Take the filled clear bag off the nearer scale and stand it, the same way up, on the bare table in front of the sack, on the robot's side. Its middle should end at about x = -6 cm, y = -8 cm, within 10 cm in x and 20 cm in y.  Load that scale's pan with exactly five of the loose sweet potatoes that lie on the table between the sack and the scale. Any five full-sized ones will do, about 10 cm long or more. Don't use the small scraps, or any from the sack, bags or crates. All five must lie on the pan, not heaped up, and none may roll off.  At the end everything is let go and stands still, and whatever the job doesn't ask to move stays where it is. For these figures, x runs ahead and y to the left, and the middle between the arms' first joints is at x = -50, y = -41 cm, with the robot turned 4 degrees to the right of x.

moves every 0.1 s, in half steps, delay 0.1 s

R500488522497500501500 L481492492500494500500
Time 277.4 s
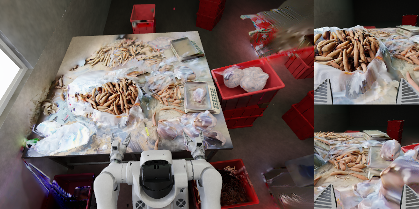C556 R556785379498537593600500502119e539736219 L425783376497536593600502502119e429730212

R500474543496500499500 L462482484500488500500
R499448579496498499500 L440472474498482499500
R500434604493498500500 L429468469499480497500
R503424628493498500500e550738794 L424470466498478499500e506444485
R504426633500498500500e576686791 L421468466498476499500e496442485
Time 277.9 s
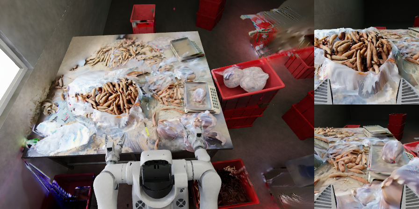C556 R556780392497544590600501503119e543758236 L412778371486536592599501515119e434724209

R507430611e621620756 L459480479500488500500
R510444572497498493500e649554697 L488494492
R521460587482498495500e735488717 L468486486500490500500e486470495
R534462622468500498500e922292711 L439474473498482499500e488454492
R562468658455504499500e930200745 L432466468498480499500
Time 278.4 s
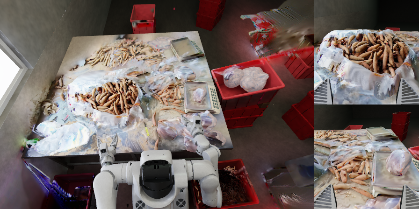C556 R552772409492544589600503507119e564777275 L400773366475536590596501527119e432715208

R600486684436512498500e880124777 L430466467498480499500
R645510700425526497500e784134798 L427470465498478499500e503456495
R704516720421544492500e673198812 L428472468498478499500e448432499
R773496718437576489500e618214744 L450476478498486499500
R788478702454598493500e583224677 L471482485500492500500
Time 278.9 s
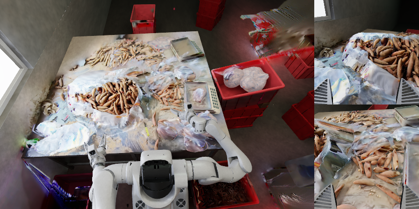C556 R535779428474563573596511525119e604754309 L382765358459537583590500544119e430704206

R777472680469610499500e559232634 L487492494
R771472667479620503500e538232615 L495496497e469476506
R776480655484630506500e518230609 Le464474507
R784490651487640508500e496238613
R794496648490648508500e471250621
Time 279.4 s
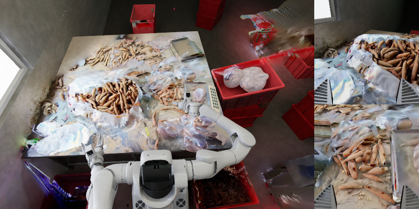C556 R539784445487574565599514504119e608731332 L380763357457537582589500546119e423696207

R799500647492652504500e447270628
R803496645496652499500e429294630 Le471484507
R809488643498650492500e411322628 Le464480510
R796468637506634485500e411354611
R753442623512608482500e418392589
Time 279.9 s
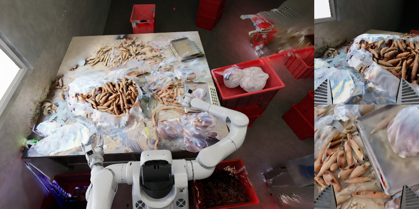C556 R555798456511584553586519452119e603712348 L380763357457537582589500546119e419694208

R635418586517556485500e448438549
R521452536509512497500 Le479490505
R499492504 Le481490507
R503496499
R502496501
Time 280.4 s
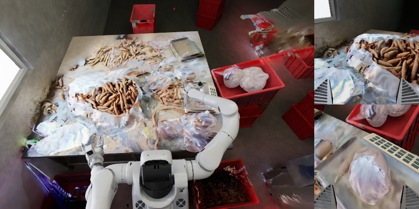C556 R579789469535579550565518426119e594700358 L380763357457537582589500546119e417693209

hold
hold
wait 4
R520510513
R537520527500504500500
R539550539
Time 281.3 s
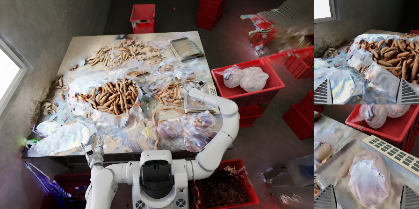C556 R582789471536578550564518425119e593701358 L380763357457537582589500547119e417693209

R536572544
R528572533
R518562524
R508546517
R505538511
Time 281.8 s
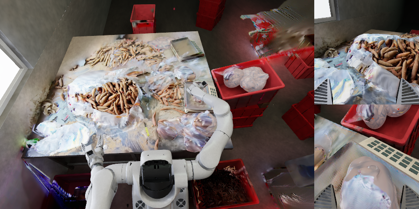C556 R591801480537578550563518424119e588709361 L380763357457537582589500547119e417693209

R502532511
R502532511
R498524503498498499460
R494514498498498499460e497520498
R492510497497498501460e499516497
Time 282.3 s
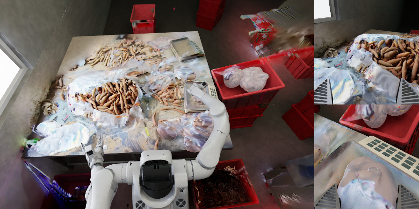C556 R592805483537578550563518424104e585713363 L380763357457537582589500547119e417693209

R502512494498498499460
R504510493498500499460
R502510494498500499460
R503508495
R502508494
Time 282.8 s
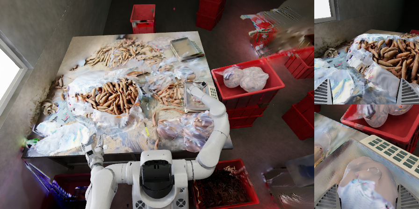C556 R592805483537578550563518425103e585714362 L380763357457537582589500547119e417693209

R501508496
R501508496
R499486497500496500490
R498464499500494500490
R491446496500490500490
R483436496503488499490
R466428479503486499490
R451418469503482499490
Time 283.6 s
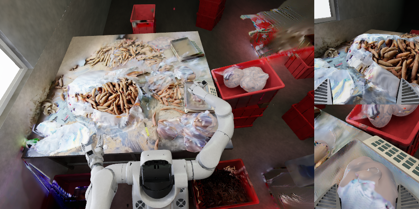C556 R589798480533579551568517429103e590709360 L380763357457537582589500547119e417693209

R425426461504478501490
R406442453504478501490
R389466449503476499490
R385478452503476499490
R384486450504474501490
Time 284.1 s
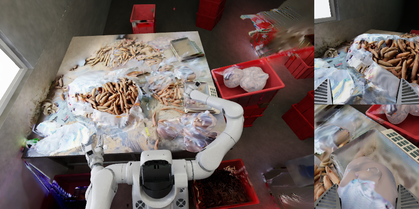C556 R567788467523579556581517443103e598700354 L380763357457537582589500547119e417693209

R384488450504474501490e497474501
R383490448502476501490e489472509
R373480455503474502490
R374486454504474501490
R378490449504474501490
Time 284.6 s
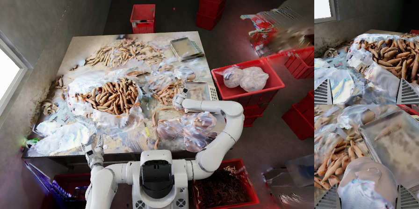C556 R539789452510580560591517461103e596696355 L380763357457537582589500547119e417693209

R374494446504474501490
R377500443502474501490e458480530
R375502442502474501490e452478532
R377498443504474501490
R374498444504472501490
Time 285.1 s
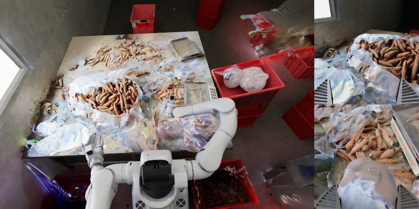C556 R511790437498579561597517481103e588693361 L380763357457537582589500547119e417693209

R374506439502472501490
R377510436502474501490
R377510436502474501490e424490531
R376510433502474501490e418488529
R375508435503472502490
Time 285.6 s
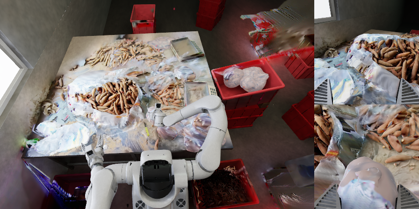C556 R483794421485579559599517502103e573693369 L380763357457537582589500547119e417693209

R372506435502472504490
R373510434501474503490
R372518435501474503490e408506510
R376530433502472501490e405508505
R385548442502472501490
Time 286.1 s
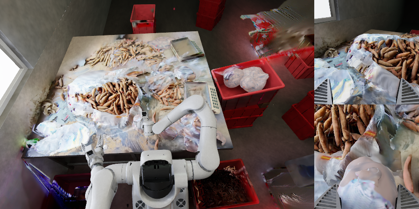C556 R455798406473579555596517523102e553696372 L380763357457537582589500547119e417693209

R391564448501474503490
R407584456499474502490
R415594462501474503490e440554489
R436588474501478503490e456550490
R445572477501480503490
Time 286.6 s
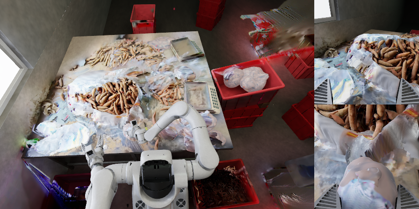C556 R434818397462579549589517542102e537706372 L380763357457537582589500547119e417693209

R463550487499486502490
R473536489499490502490
R480514494501494503490
R486502493e504516498
R487494494e506512499
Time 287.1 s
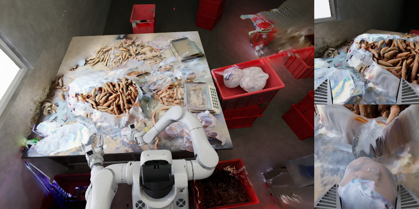C556 R429828395458579545586517549102e533713370 L380763357457537582589500547119e417693209

R491496499
R491494499
R489492498
R491494499
R496498499
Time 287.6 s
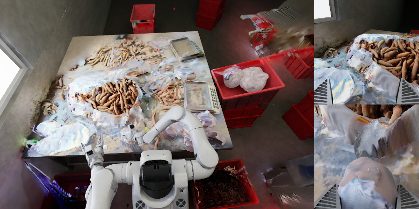C556 R428828394457578545585518549102e534714370 L380763357457537582589500547119e417693209

hold
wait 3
R500504500
R500508500
R501512498
R501512498
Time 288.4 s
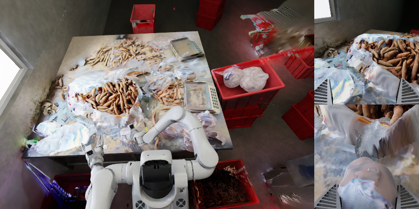C556 R428828394457578545585518549102e534715370 L380763357457537582589500547119e417693209

R499512497
R499512497
R499512497
R498508499e508518498
R499508502e508520498
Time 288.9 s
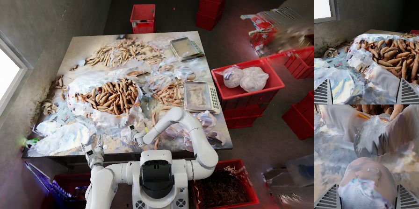C556 R428831394457578545585518550102e534717369 L380763357457537582589500547119e417693209

R504514501
R504514501
R504512498
R500500500
R500500500
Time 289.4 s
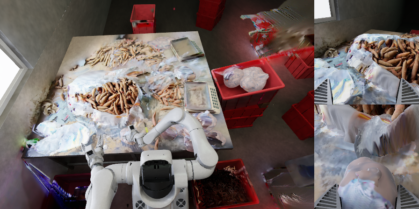C556 R427832395457578545585519549102e534720369 L380763357457537582589500547119e417693209

hold
hold
R503502499500500500520
R503502499500500500520
R503502499500500500518
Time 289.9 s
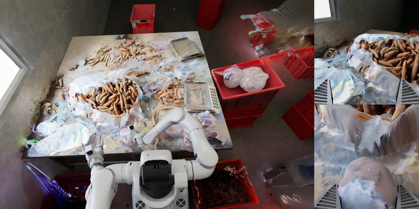C556 R427832395457578545585518549109e534719369 L380763357457537582589500547119e417693209

hold
hold
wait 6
R507480493499504497500
R515460486499506494500
R523426477500508493500
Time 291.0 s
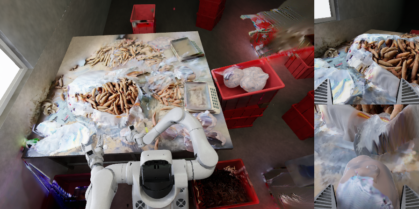C556 R428830393458579545586518548119e534717369 L380763357457537582589500547119e417693209

R533406472500512490500
R545396465499514487500
R556398463499514487500
R583430459499514487487e502416501
R604462457500514486487e495410497
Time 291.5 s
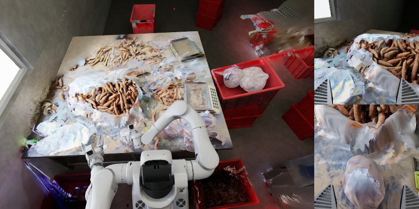C556 R439809383471584547592510538116e534702371 L380763357457537582589500547119e417693209

R613478458501514484480
R614484456500514486488
R616494453497514486481
R616498453498514484488
R608524455500514486481e476494493
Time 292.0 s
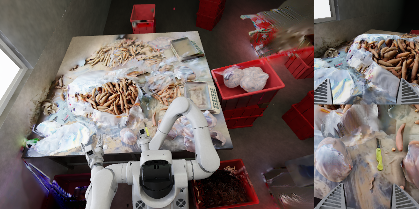C556 R468805370488587547597499526081e533688370 L380763357457537582589500547119e417693209

R598550455500514486488
R568572459497512486484
R544584464496510488491
R521568476496508492492
R510550482496506495500
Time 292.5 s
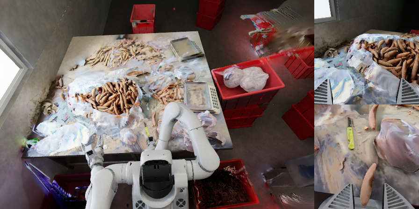C556 R486819363504588548598488515053e525694368 L380763357457537582588500547119e417693209

R501526491
R500512493
R499504497
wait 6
R502520511500496500500
R504538522500490500500
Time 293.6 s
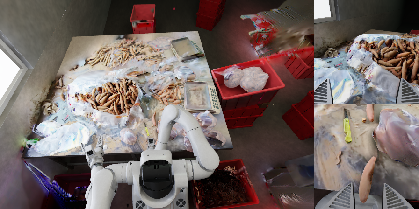C556 R488824362506588547598486513051e524700368 L380763357457537582588500547119e417693209

R501550527500492500500
R498556528500494500500e526542508
R495546521e526542508
R505534511
R502522508499500502491
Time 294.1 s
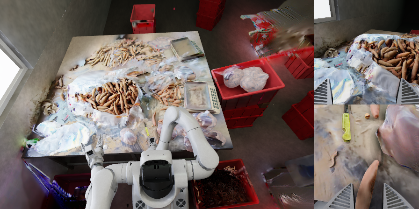C556 R488836368504588547597486518051e528706369 L380763357457537582588500547119e417693209

R497518508499500502491
R497512505500500500493
R497506501
R498502499500500500460
R498502499500500500461
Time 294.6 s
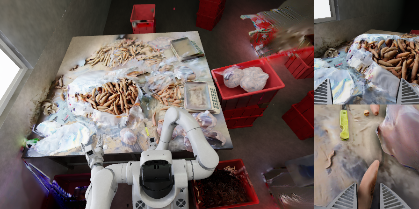C556 R488839369504588547597486518032e529709369 L380763357457537582588500547119e417693209

R498500499500500500476
R500500500500498500476
R500500500500500500476
hold
R502476504
R507452507
R515414517
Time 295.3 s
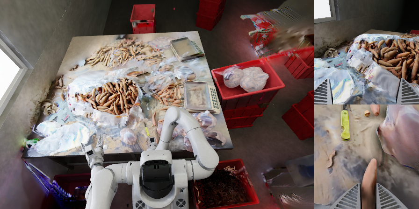C556 R488836369504588546597487518026e530706370 L380763357457537582588500547119e417693209

R519388522503504499490
R524372533
R527368538
R541382564503504499490
R550400587
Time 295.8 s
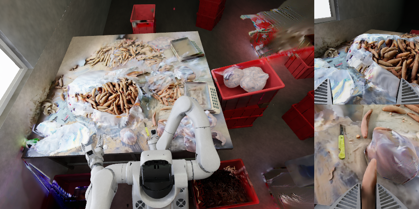C556 R493810374505589546598486517026e542685370 L380763357457537582588500547119e417693209

R556434606502506501490
R565462619502506501490
R563476625
R560480625
R561482624503504502490
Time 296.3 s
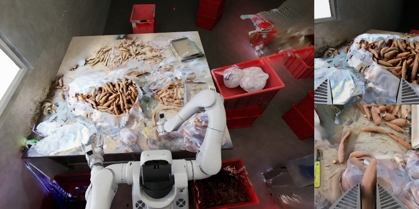C556 R509800399506589546598485514026e567669364 L380763357457537582588500547119e417693209

R563484625
R561486624502504501490
R564486623
R569486619502504501490e542526492
R577488615e542536495
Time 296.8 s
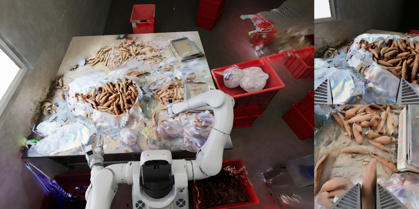C556 R525797429507588547598486512026e578669360 L380763357457537582588500547119e417693209

R587496600
R597498592500504500490
R609498578
R615498568500504500490e541534486
R623500550e549536480
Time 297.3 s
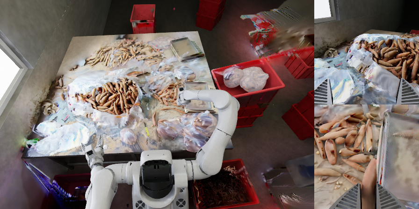C556 R548796453508588547598486510026e586675358 L380763357457537582588500547119e417693209

R629504534499506502490
R623508525
R612510527
R584534523e521544495
R560556519e512554503
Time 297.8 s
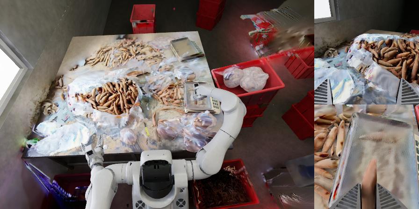C556 R577797462509588547599486508026e594681354 L380763357457537582588500547119e417693209

R532564507
R515556506
R503536509
R502526508
R500520507
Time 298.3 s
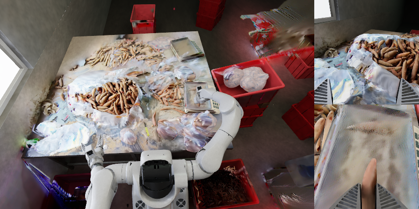C556 R584810463509588546599486507026e595690356 L380763357457537582588500547119e417693209

R498520506
R497510505502500501517
R496500507502500501517
R496498507502500501516
R498498506
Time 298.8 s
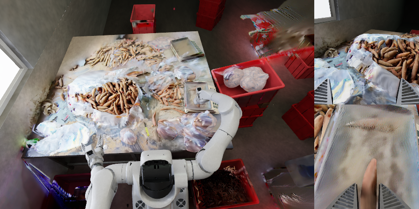C556 R584813463509588546599486507039e595692356 L380763357457537582588500547119e417693209

R497498505
R497496505
R498498503
hold
hold
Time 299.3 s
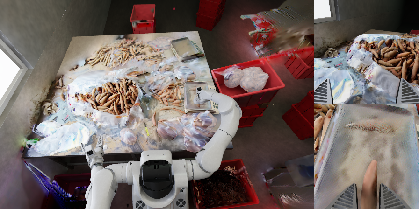C556 R584812464509588546599486507041e595692356 L380763357457537582588500547119e417693209

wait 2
R499476494
R500454490503502499500
R486422481506502499500
R470404473506504499500
R425428476507504500500
R392462478509502501500e501500498
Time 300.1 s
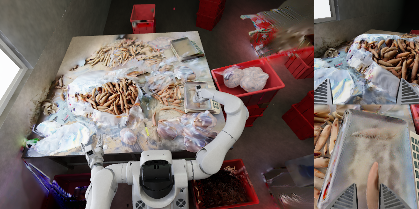C556 R578799460510587549599486505041e598685352 L380763357457537582588500547119e417693209

R371488476507502500500e491518513
R378508466504504501500
R375518459503502499500
R374514461506502499500
R375516456506502499500
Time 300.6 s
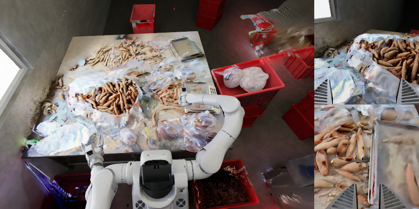C556 R547795454511583555599486501041e593686357 L380763357457537582588500547119e417693209

R376518452504502498500
R377522450504502498500
R376524448506502499500
R378526444
R379528443503500499500e377488535
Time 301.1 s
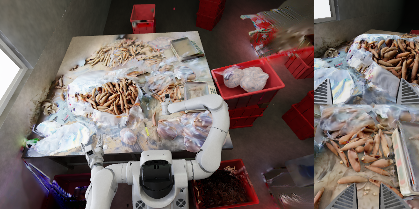C556 R516798445512579560599487498041e575690367 L380763357457537582588500547119e417693209

R380528445506502499500e358482527
R377524453509500497500
R392550456509500497500
R409582453507502497500e376560498
R442600461504502498500
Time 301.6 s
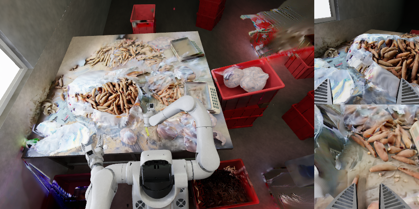C556 R488807433514576564599487495041e545693372 L380763357457537582588500547119e417693209

R461602469504500498500
R483582479
R490558483503500499500
R497528493
R499512494
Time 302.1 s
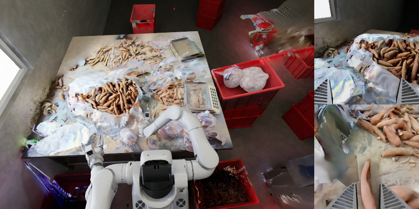C556 R481825428515574566599486493041e532709370 L380763357457537582588500547119e417693209

hold
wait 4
R503516517500498500500
R508532532500494500500
R510546538
R511550541498496499500
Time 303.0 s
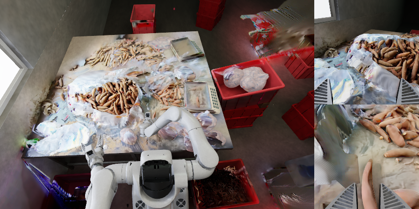C556 R481830432513573567599487495041e532712370 L380763357457537582588500547119e417693209

R509542530
R508532520
R505522513497500501495
R505520511497500501495
R504512505498500499493e508518498
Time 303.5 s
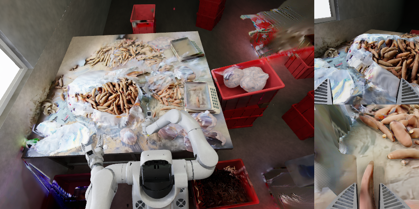C556 R483837439512573567599487497037e533719369 L380763357457537582588500547119e417693209

R502508501e507514497
R504506498498502499467
R504502498498502499469
R502502497500500500475
R501502496500500500475
